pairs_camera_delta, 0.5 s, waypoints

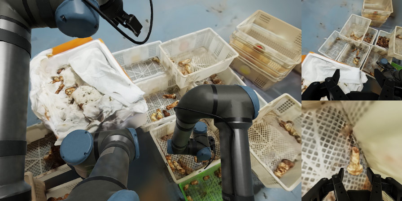R 306 367 1172, 16 73 67, 0 68 -74, 64. L -77 -243 611, 29 13 95, 79 52 -31, 88. Camera 1250, 0 -52 -85

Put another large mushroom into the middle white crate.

R: position x=+5 y=+22 z=+20 rotation rx=+0.0 ry=+0.3 rz=+0.6 grip=+1 | L: position x=+0 y=+0 z=+0
